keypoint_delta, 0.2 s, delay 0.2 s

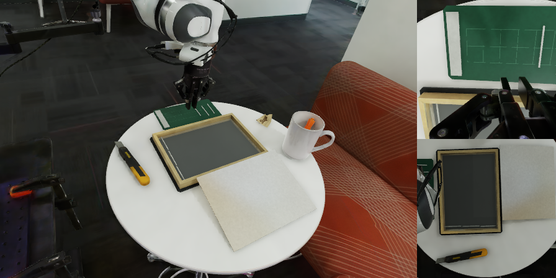R -13 485 693, -10 99 -3, 88 10 47, 18. Camera 551, 6 67 74, 100 -9 0

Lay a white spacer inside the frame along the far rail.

R511507538521504508513498504
